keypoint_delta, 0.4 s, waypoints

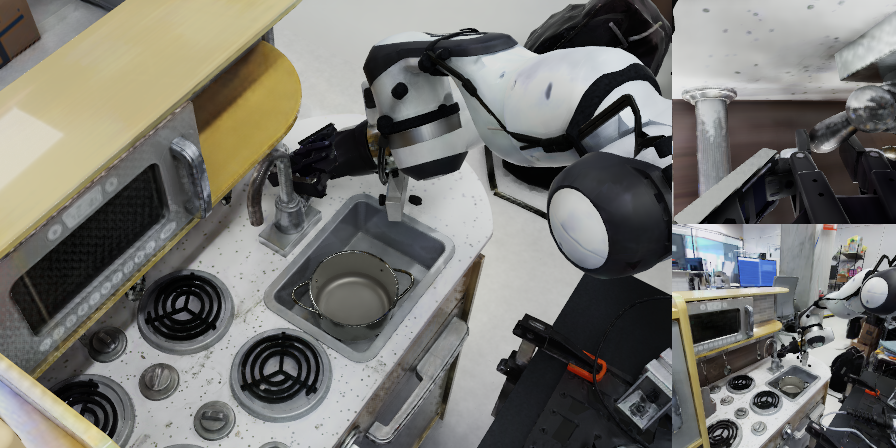R -85 940 826, -86 49 11, -19 -10 -98, 25. Camera 997, 0 79 61, 100 0 0

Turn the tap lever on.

R526465483496497478505503526
